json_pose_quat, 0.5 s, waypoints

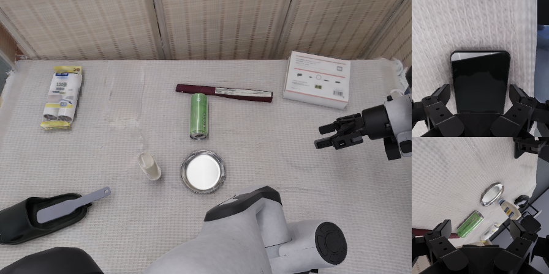R 523 -282 180, -1 80 -60, -69 43 59, 85. L 271 -144 14, 4 20 -98, -98 21 0, 85. Camera 226 -1 861, 40 1 -92, 0 -100 -1
{"right": {"position": [0.523, -0.282, 0.180], "rotation": [0.160, -0.334, 0.829, 0.419], "gripper": 0.085}, "left": {"position": [0.271, -0.144, 0.014], "rotation": [0.077, -0.626, 0.773, 0.065], "gripper": 0.085}}

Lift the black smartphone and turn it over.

{"right": {"position": [0.523, -0.283, 0.180]}, "left": {"gripper": 0.033}}
